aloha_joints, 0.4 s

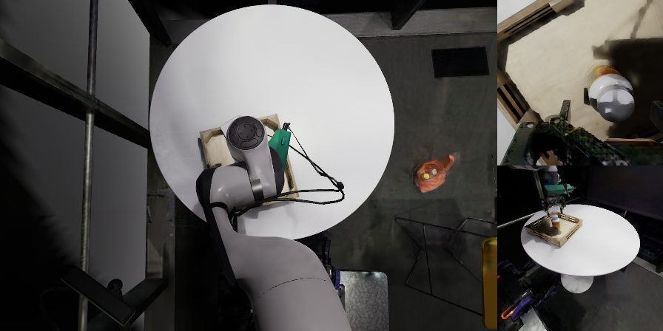R joints 16 23 -1 -116 1 137 -61, 579 163 104, 0 -1 -100, -97 24 0, 88. Camera 453 158 910, 14 0 -99, 1 -100 0
[0.287, 0.399, -0.010, -2.018, 0.021, 2.386, -1.065, 1.00]

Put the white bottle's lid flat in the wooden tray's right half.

[0.286, 0.383, -0.010, -2.048, 0.024, 2.403, -1.064, 1.00]
